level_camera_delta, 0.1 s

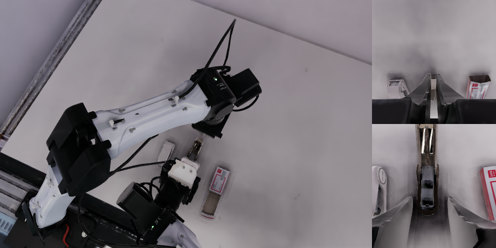R 6 740 111, 43 41 80, 88 -2 -47, 45. L 58 693 209, 8 98 17, 88 1 -47, 3. Camera 759, 1 95 31, 100 -1 0

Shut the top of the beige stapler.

R498499500500500500501 L500500500500500500499
